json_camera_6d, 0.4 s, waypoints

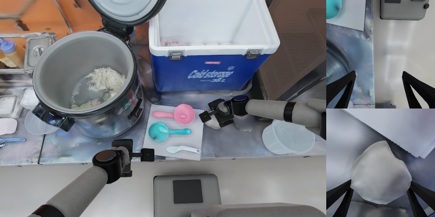R 269 45 937, 1 41 91, -37 -85 39, 84. L -139 192 700, -1 40 92, 4 92 -40, 78. Camera 900, 1 -40 -92
{"right": {"position": [0.269, 0.045, 0.937], "rotation": [-0.930, 0.340, -0.140, -0.367, -0.846, 0.387], "gripper": 0.084}, "left": {"position": [-0.139, 0.192, 0.700], "rotation": [0.999, -0.030, 0.029, 0.039, 0.916, -0.400], "gripper": 0.078}}

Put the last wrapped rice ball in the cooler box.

{"right": {"position": [0.268, 0.048, 0.940], "rotation": [-0.929, 0.338, -0.151, -0.370, -0.850, 0.376], "gripper": 0.077}, "left": {"position": [-0.139, 0.192, 0.700], "rotation": [0.999, -0.027, 0.027, 0.036, 0.916, -0.400], "gripper": 0.080}}
